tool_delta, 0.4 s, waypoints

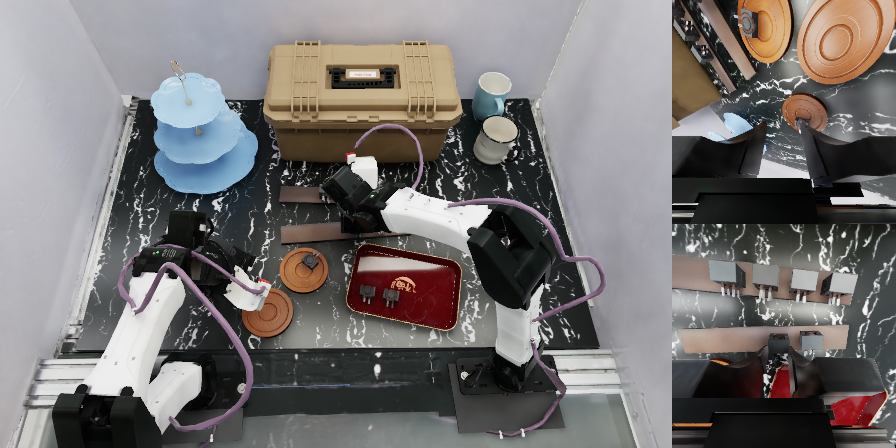R 52 892 508, -3 82 58, 100 -2 7, 31. L -214 843 380, 39 86 32, -40 48 -78, 54. Camera 946, 0 87 49, 100 0 0

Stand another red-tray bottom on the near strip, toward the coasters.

R501500499501500501489 L500500500500500500501
